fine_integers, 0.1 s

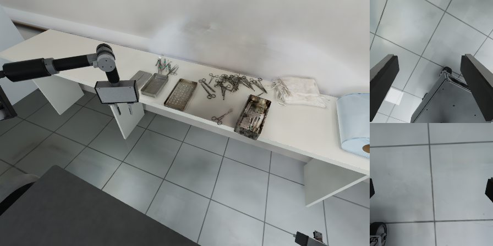R 466 -430 -210, 34 1 -94, 0 -100 -1, 82. L 530 510 126, -1 0 -100, 50 -86 -1, 46. Base. Head 25 50. Camera 139 34 723, 58 26 -77, 43 -90 2
46579,-43013,-21047,-30880,50,-5450,8185,53049,50975,12630,-30289,-8165,89,4627,0,0,0,4343,8695

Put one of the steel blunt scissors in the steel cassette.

46592,-43002,-21048,-30880,50,-5451,8185,53047,50975,12628,-30291,-8164,88,4467,1047,137,-98,4343,8669
